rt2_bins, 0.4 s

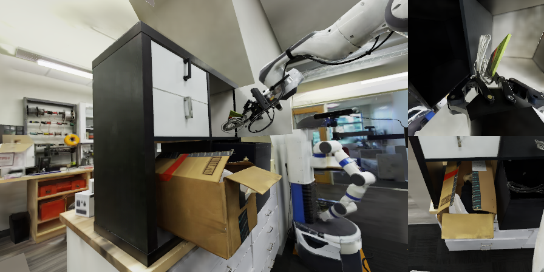R 696 -383 501, 86 -17 -47, 46 -9 88, 43. Camera 367 522 356, 57 -82 6, -82 -57 -5

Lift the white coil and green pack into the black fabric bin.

0 156 119 117 127 122 130 235
